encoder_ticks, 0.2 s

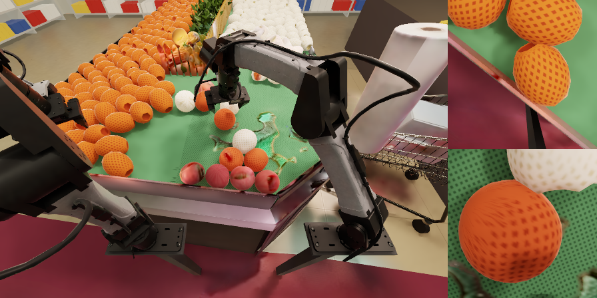R joints 41 136 135 -73 9 25, 409 49 96, 31 6 -95, 24 -97 1, 94. L joints 45 81 86 -78 5 15, 211 470 193, 25 14 -96, 50 -87 1, 94. Camera -121 36 511, 63 4 -78, 1 -100 -4
2513,3591,3584,1217,2152,2337,94,2565,2974,3028,1155,2108,2214,94

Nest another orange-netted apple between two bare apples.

2509,3590,3475,1352,2140,2335,94,2565,2974,3028,1155,2108,2214,94
